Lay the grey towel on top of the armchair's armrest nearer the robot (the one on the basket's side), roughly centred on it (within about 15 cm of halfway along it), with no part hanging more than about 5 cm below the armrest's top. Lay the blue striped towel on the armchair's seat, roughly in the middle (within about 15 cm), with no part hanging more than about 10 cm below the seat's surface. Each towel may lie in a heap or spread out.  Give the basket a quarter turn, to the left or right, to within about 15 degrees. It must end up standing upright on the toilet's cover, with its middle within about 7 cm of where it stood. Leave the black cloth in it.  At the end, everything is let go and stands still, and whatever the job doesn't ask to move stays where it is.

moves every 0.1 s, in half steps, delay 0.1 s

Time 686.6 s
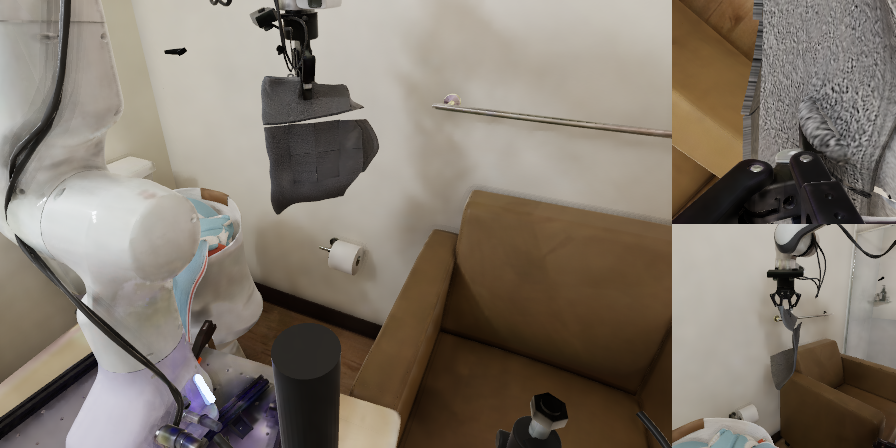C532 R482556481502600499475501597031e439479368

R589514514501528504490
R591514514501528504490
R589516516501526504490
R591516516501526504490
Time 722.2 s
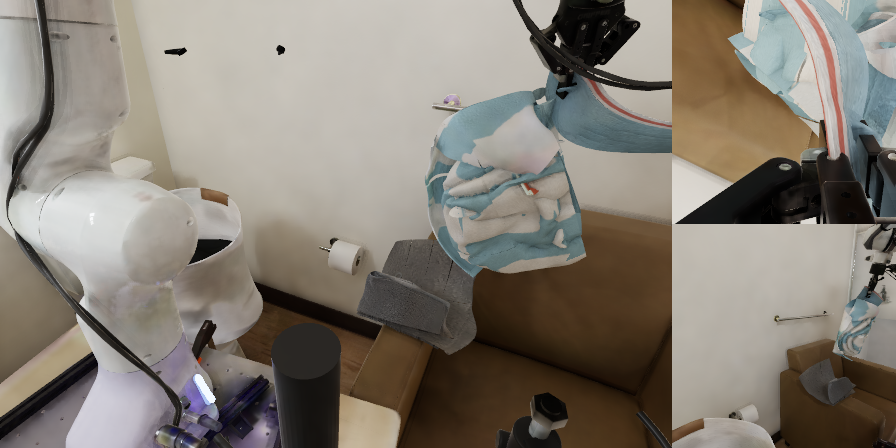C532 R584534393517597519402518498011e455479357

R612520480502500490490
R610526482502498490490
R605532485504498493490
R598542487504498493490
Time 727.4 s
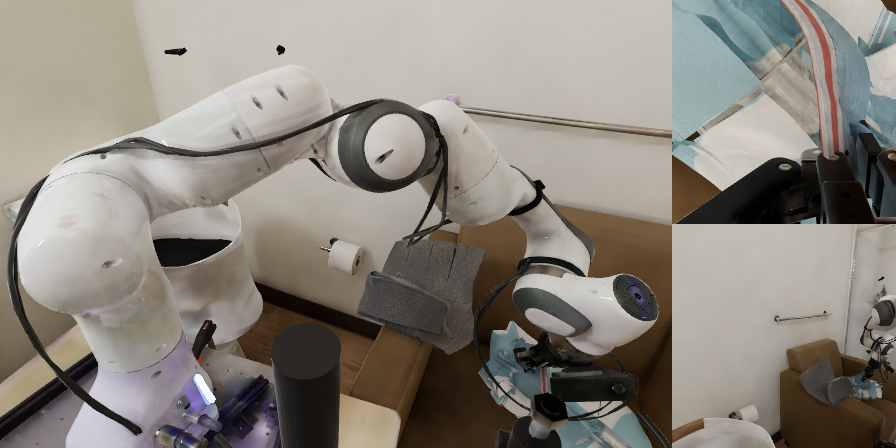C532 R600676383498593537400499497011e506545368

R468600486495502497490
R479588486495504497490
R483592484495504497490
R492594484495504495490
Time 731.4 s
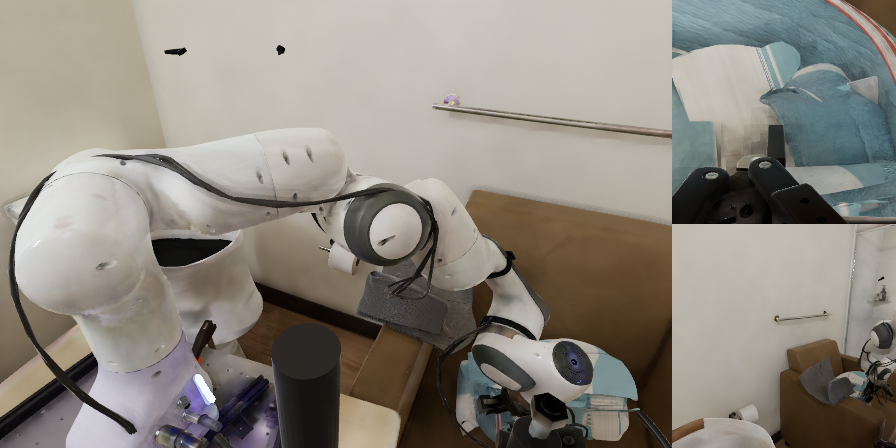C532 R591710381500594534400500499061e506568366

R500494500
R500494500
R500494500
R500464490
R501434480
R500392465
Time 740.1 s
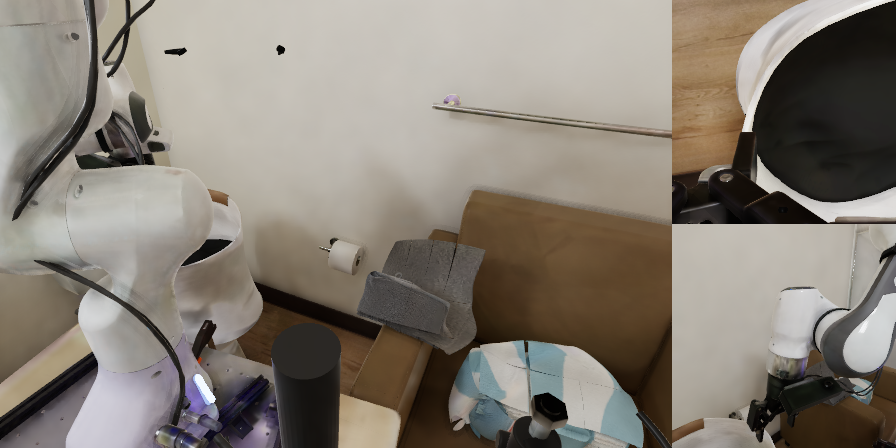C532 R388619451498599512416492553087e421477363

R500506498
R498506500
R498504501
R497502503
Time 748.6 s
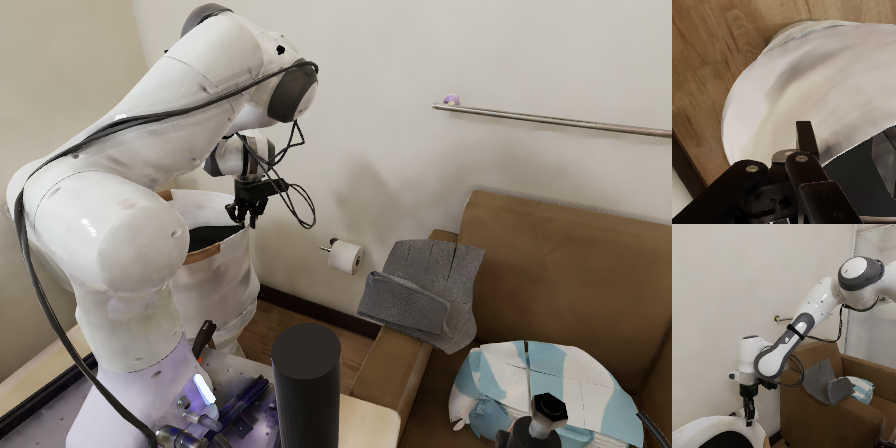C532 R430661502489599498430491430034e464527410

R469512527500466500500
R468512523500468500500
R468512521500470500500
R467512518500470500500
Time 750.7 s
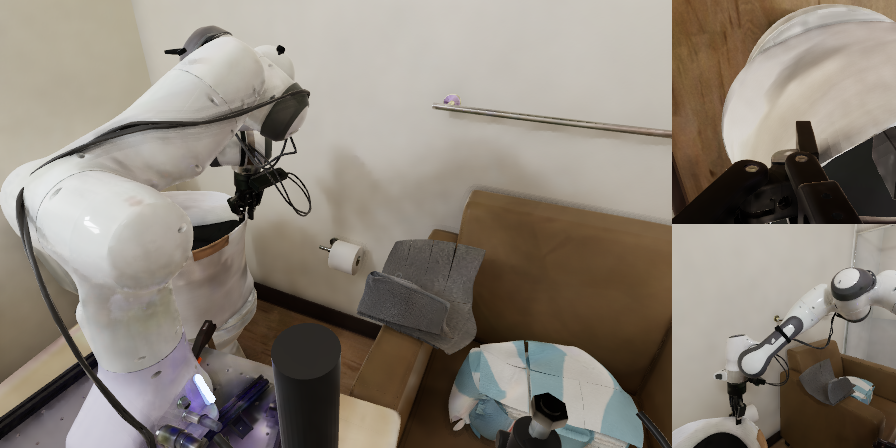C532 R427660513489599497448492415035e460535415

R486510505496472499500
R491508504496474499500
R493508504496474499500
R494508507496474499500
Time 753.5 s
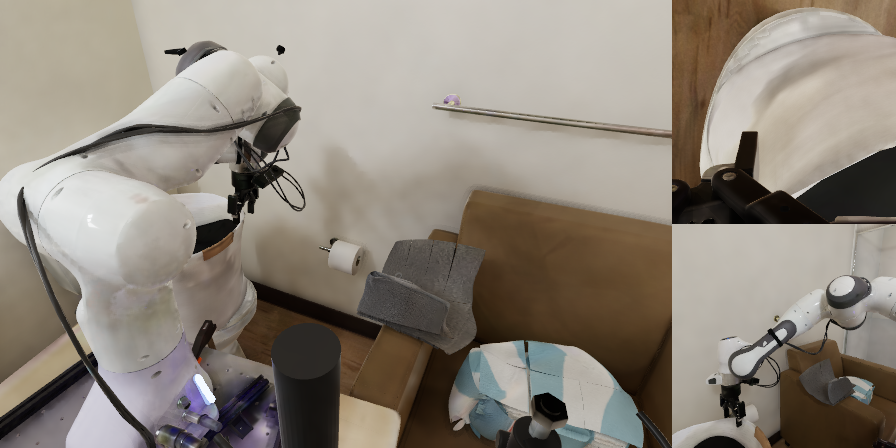C532 R424662516490599493468490406087e457541418

R497492505502506500500
R497494503
R498496501
R498496500
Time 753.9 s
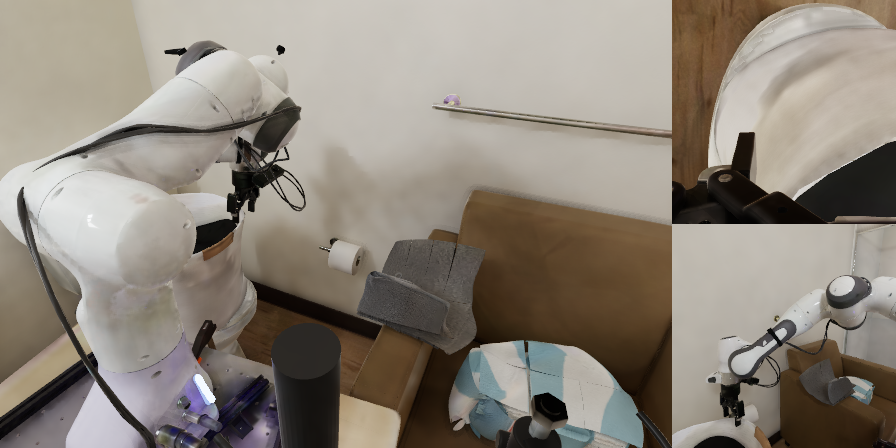C532 R424662517490599494465491407088e457541418

hold
hold
R499500496
R499476498
R499454498
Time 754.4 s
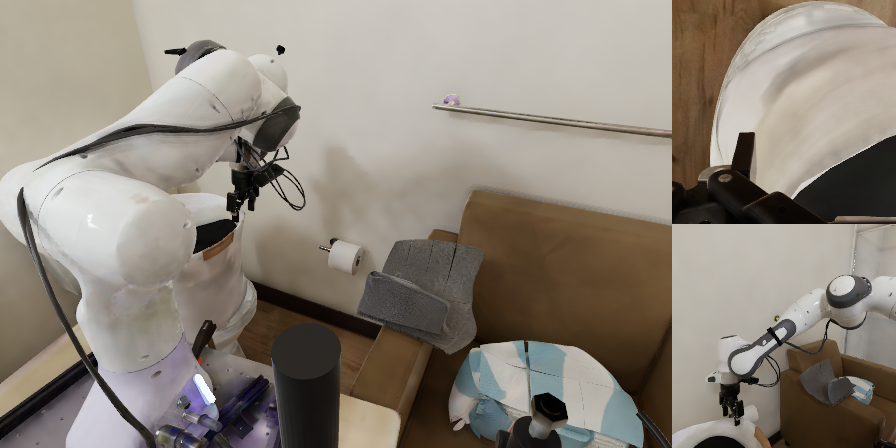C532 R424661517490599494465491407088e456540418

R500430500
R499416496
R499410489
R499408481
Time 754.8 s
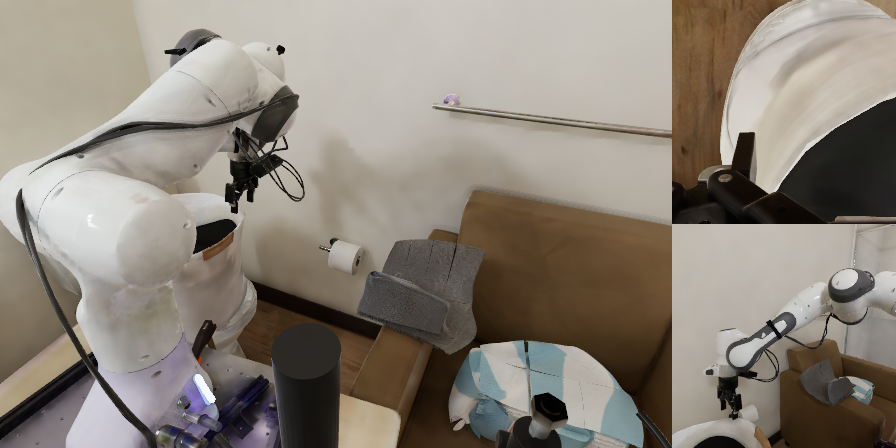C532 R423652519490599496465493407088e456535417

R499392471
R500376465
R500358459
R501346453
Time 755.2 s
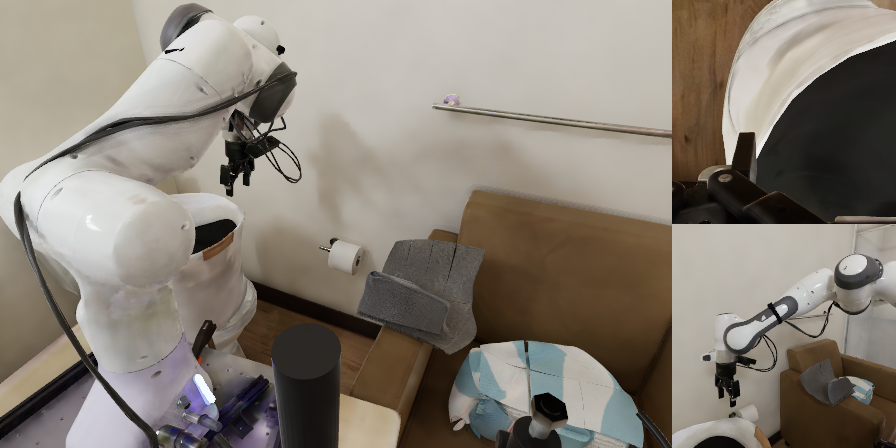C532 R422637519490599496465493407088e456526413

R502342451
R502342449
R504358451
R505376456
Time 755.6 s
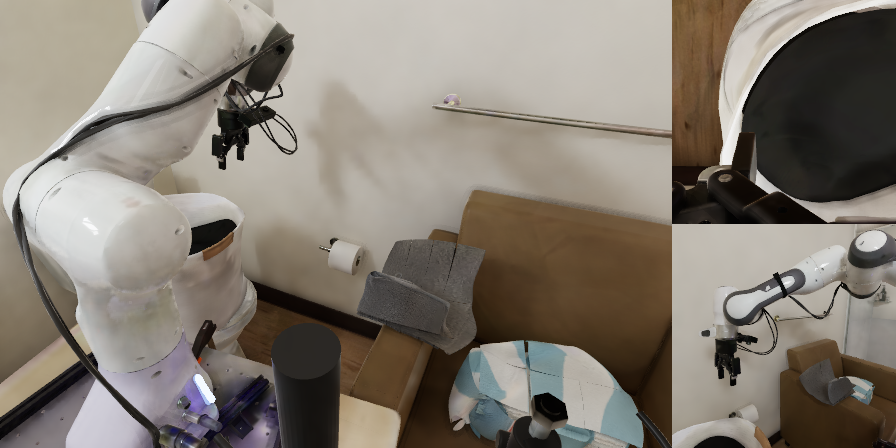C532 R421613516489599496464492407088e455513407

R507422465
R509460473
R507488479496496501500
R506500483495496503500
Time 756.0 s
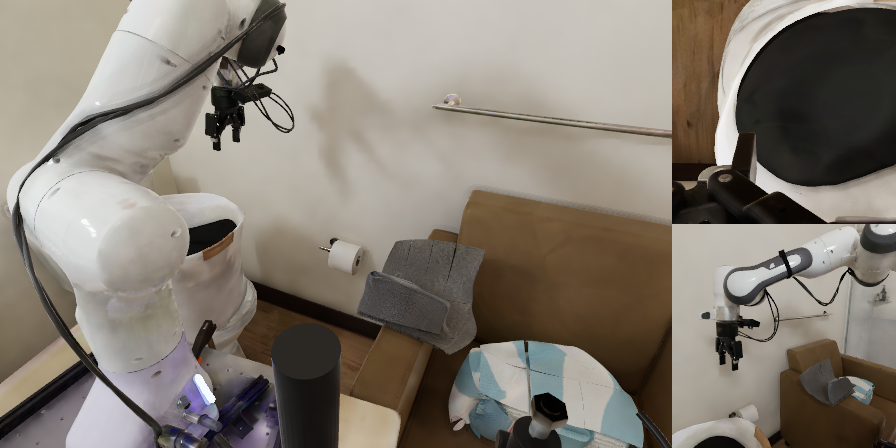C532 R421601512491600496463493407088e454505401

R507500489
R503496497
R500496502
R497498505
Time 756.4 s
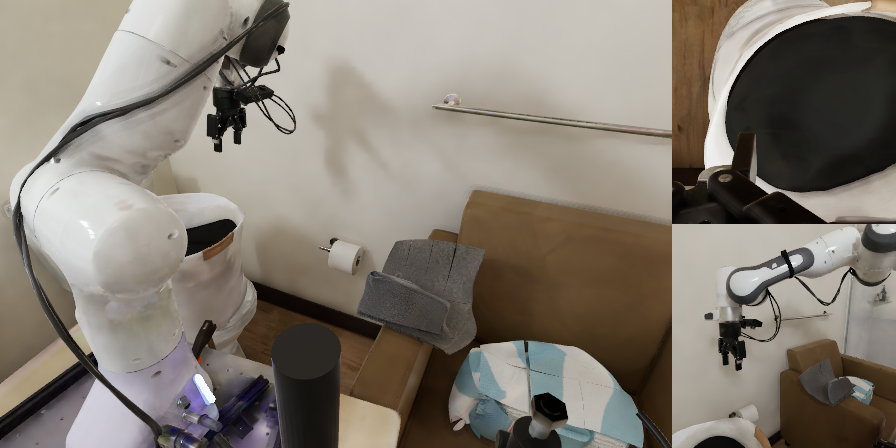C532 R422601510491599494464491407088e455504401

R495500505
R497502505
R499502506
R499502506
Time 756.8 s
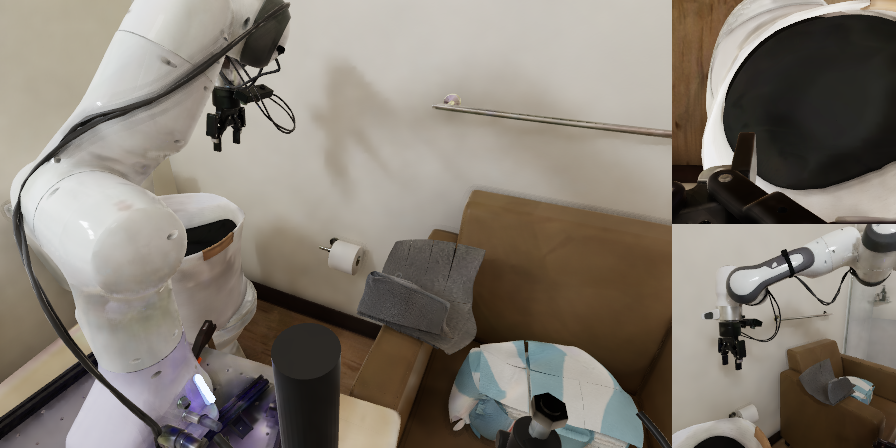C532 R421601510490599494465491407088e455505401

R500500506
R500498506
R500498506
R499498504
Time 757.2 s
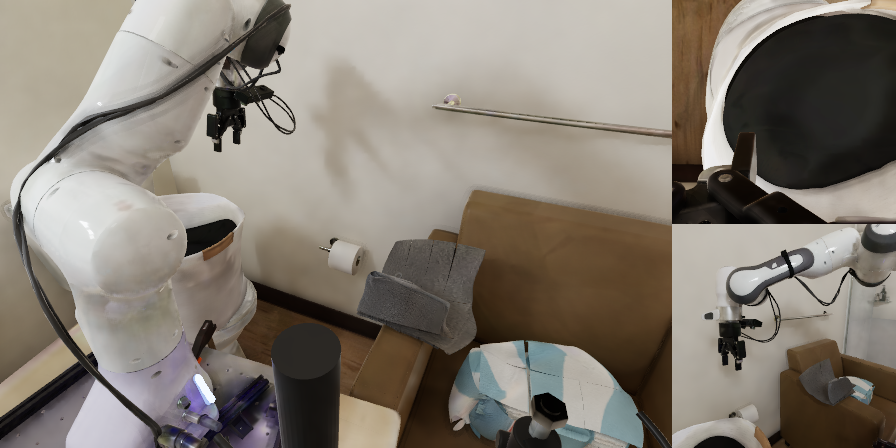C532 R422601510490599494465490407088e456505401

hold
hold
hold
hold
hold
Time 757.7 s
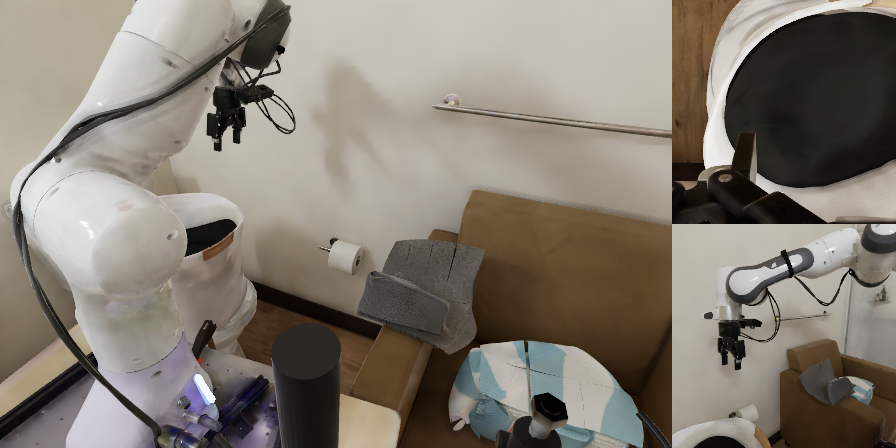C532 R421601510490599494465490407088e456505401

hold
hold
hold
hold
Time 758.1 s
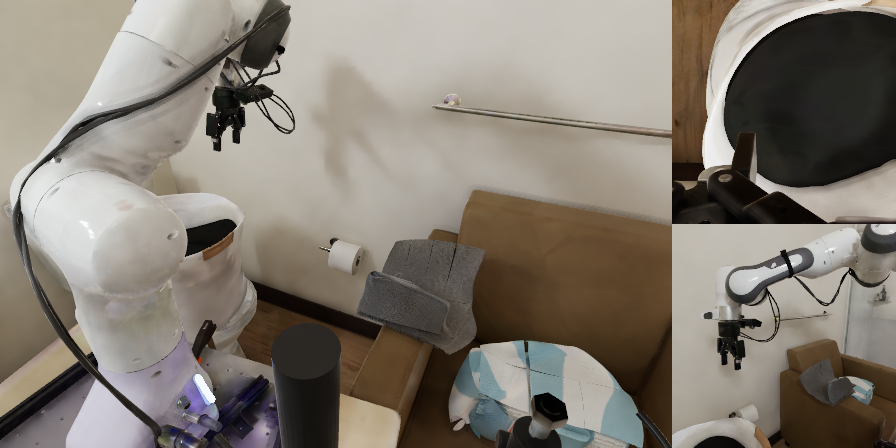C532 R421600510490599494465490407088e455505401

hold
hold
hold
hold
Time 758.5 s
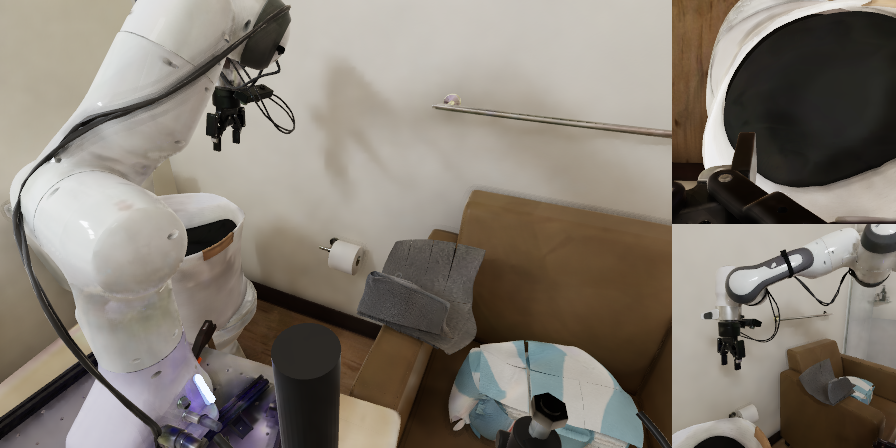C532 R421600510490599494465490407088e455505401

hold
hold
hold
hold
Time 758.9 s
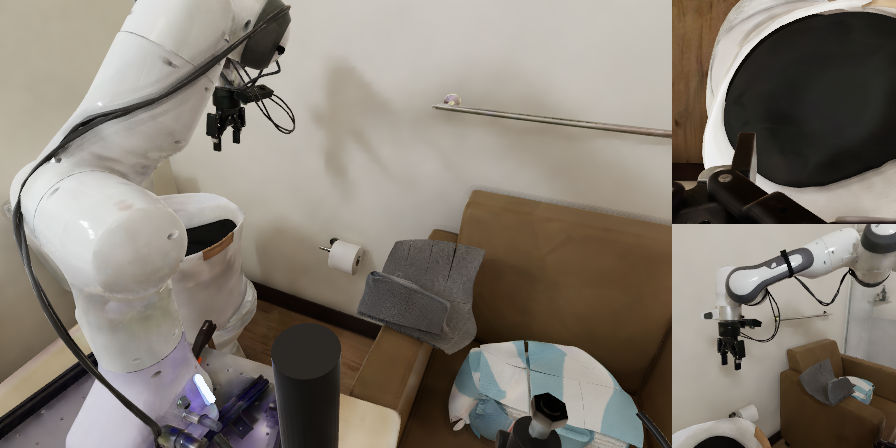C532 R421601510490599494465490407088e455505401

done
